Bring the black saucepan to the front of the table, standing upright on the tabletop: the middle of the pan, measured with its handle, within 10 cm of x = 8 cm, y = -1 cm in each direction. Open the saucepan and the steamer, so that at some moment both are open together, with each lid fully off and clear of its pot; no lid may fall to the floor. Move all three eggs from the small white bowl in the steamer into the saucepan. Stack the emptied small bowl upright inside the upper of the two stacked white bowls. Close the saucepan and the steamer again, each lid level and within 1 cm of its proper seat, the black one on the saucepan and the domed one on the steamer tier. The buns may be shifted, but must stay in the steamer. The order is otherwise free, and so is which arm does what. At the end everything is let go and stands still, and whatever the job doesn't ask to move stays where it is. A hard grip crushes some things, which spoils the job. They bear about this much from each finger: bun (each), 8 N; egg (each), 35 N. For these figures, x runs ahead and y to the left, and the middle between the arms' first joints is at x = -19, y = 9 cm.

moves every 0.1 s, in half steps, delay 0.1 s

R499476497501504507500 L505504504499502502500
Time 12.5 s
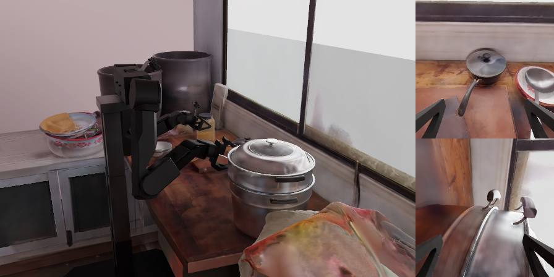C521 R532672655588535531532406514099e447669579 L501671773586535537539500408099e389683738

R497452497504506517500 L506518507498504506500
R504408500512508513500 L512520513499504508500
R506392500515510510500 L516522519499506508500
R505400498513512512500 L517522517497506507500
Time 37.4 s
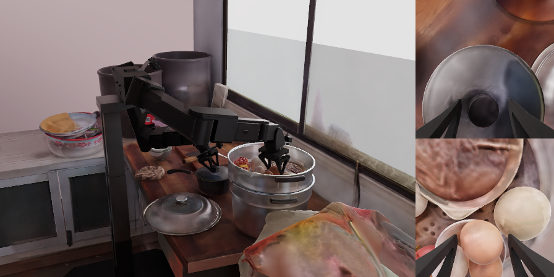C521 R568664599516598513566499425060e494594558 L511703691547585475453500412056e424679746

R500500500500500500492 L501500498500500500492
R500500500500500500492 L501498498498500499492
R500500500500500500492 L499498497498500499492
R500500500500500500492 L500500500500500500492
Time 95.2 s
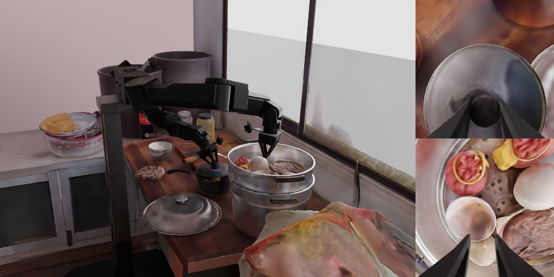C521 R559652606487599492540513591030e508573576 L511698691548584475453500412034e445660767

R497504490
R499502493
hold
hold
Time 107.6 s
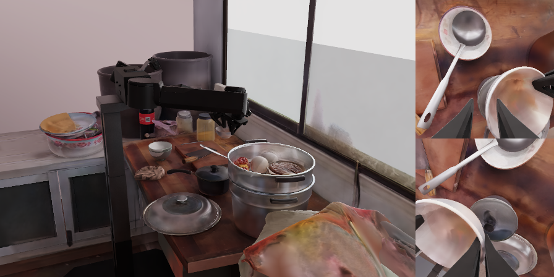C521 R531663707480596520570528434005e528590626 L523661726542589484522473406028e456626787

hold
hold
L501502498500500500471
L500502500500500500471
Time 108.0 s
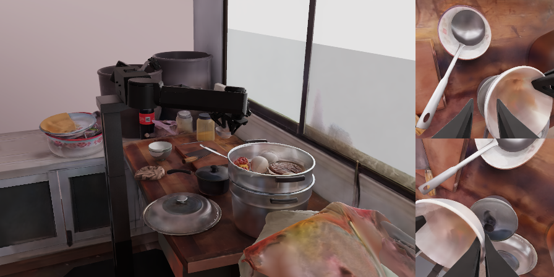C521 R531663707480596520570528434005e528590626 L523661726542589484522473406022e456627786

L500500500500500500485
L499500502500498500495
L499500502500498500495
L499500502500500500495
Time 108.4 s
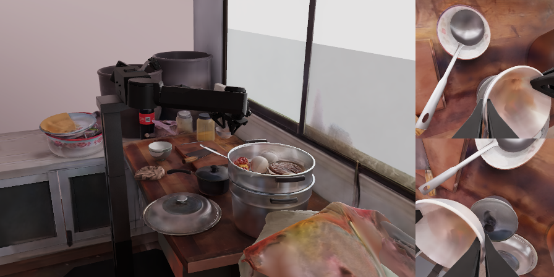C521 R532664707480596520570528434005e528590626 L523661726542589484522472406005e456627786

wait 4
R498500499500500500521
R498500499500500500520
R500500500500500500517
hold
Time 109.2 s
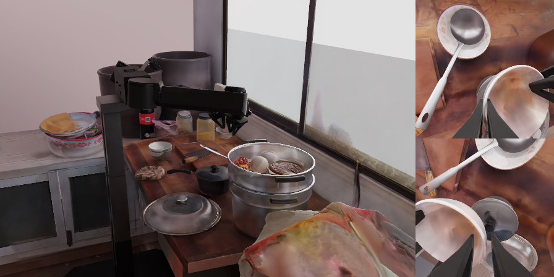C521 R532663707480596520570529434022e528590626 L522662725542589484522472406005e456627786

hold
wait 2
R504474491
R509446484
R500452461503492488540
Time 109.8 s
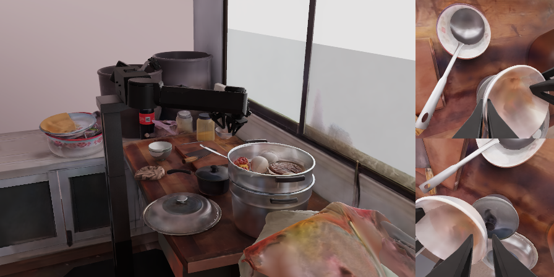C521 R531662707478596519570529435023e528590625 L522662725542589483522472406005e456627786

R487470441506486479540
R476496426504484480538e490502416
R463512425502482484518e488512422 L484504513
R455520430504480484508 L471506525500496500495
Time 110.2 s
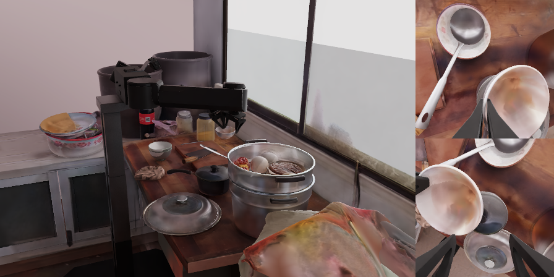C521 R529656699489597521579521442068e527585616 L522662726542589484522473407005e456627787

R457518429502480484500 L464508531
R458520427501482486500 L452508528498498499495
R459520430502480484500 L445506534498496499495
R457520425502480484500 L437508544
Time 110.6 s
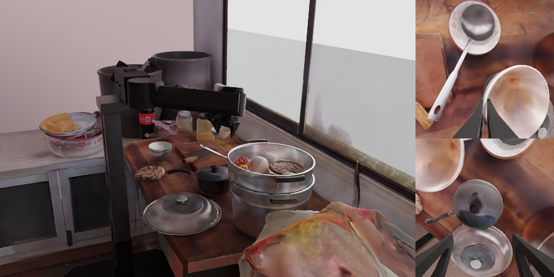C521 R521659688498597523588512454072e525586605 L515664733542590486526473407005e449628791

R471514448499490491500e485510451 L462504526
R468516451500490494500e482516452 L461502521498498499495
R464524451504486491500 L457500522497498497495e446520517
R453530429501486492500 L439508538498496499495e423522525
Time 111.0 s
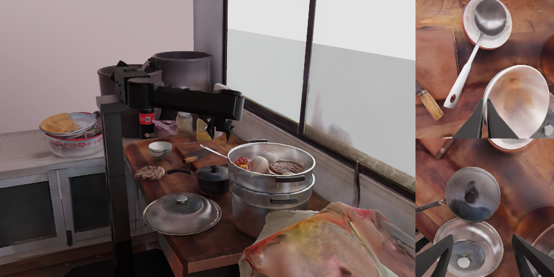C521 R516662679505597524593504464072e522588596 L508665740543590487528473408005e439629797

R465526443500490496500 L455510532
R460528450500490500500 L460504525499498497496
R462532450501488496500 L457500526498498495496
R451544433498488499500 L436510541497494501495
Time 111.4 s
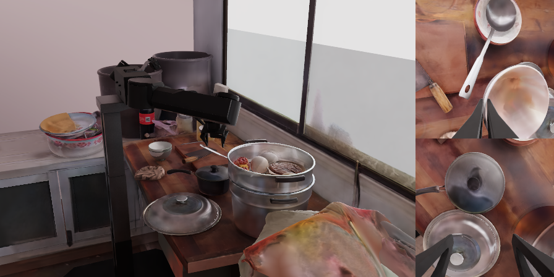C521 R509667671507596527596500474072e519589589 L499666747544589488531473409005e427631801

R462532448497492501500 L454508533
R463532453497494501500e475532455 L461502523498498499495
R462536455501490498500e470538451 L456502523497498497495
R446546440498492506500 L436510541
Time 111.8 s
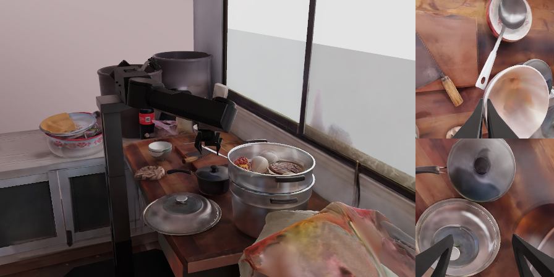C521 R502674662507596527598498482072e515593582 L491668754544589490534472410005e415631804

R468528455 L452508533
R470528458499494502500 L460502529500496500495
R461536452500490500500e463528453 L457502526499496497495
R451548435497492503500e452534442 L439510540
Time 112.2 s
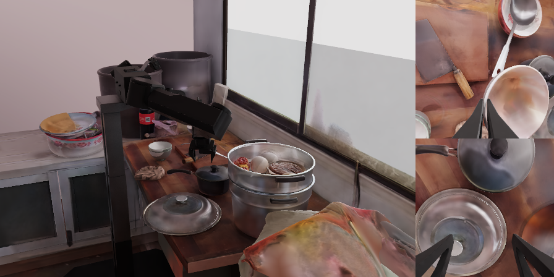C521 R495680655505596528599498490072e511598576 L482669762545589491536472411005e401629807

R463534453 L454506533499496502495
R475526460498496499500 L460506529500494500495e439486497
R471530458501490496500 L457508528e431482494
R452544438497490503500 L438518538499494504495
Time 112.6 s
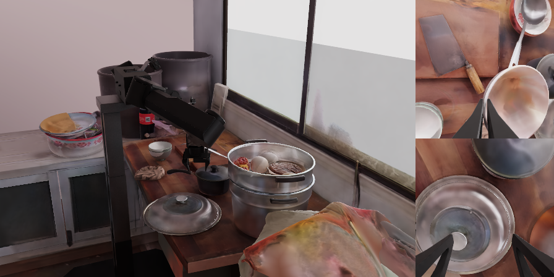C521 R489686649503596529600498497072e505603569 L473671769546588492539472412005e387624807

R464536445494496504500e461514463 L455508536501494503495
R472532452496496500500e462514465 L463508533501494498495
R475538449497494497500 L456520534498494499495
R465546437496492500500 L438530548501492507495
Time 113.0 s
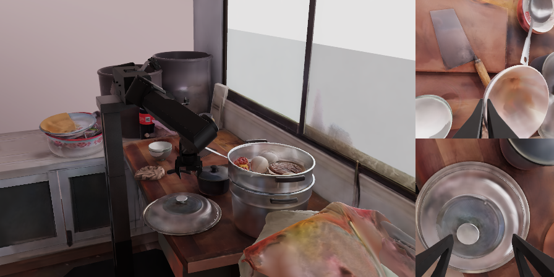C521 R480693641499596529600500505072e500606565 L465673774547588492540470414005e375617807

R471536448494496500500 L460516542503492503496
R480528453494498500500 L463522539501492503495
R483524463496494499500e474504479 L455530536499492502495
R478528452494496500500e471504476 L438542553501490507496
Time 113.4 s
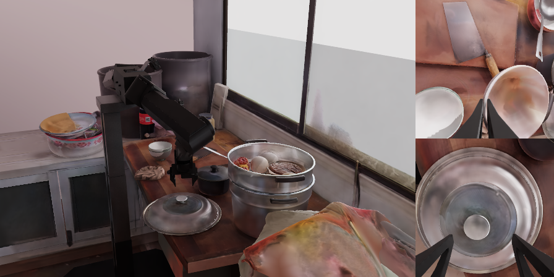C521 R474699635497596529599500511072e498607562 L457677780548588493544470415005e369606807

R491520464 L460524542502494505496
R506506479 L462526541505494504495
R508502486 L464532537500492500495e529442509
R507502488 L438550548503492510496e569416517
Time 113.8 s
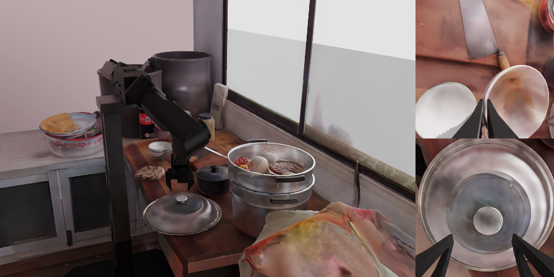C521 R471702631495596527599501513072e495608560 L450682787549587495547469418005e370592808

R507502488 L460534542504494506495
R507502488 L458534535503496510495
R507502488 L474526533501492498495e506498500
R506500491 L461532538503492503495
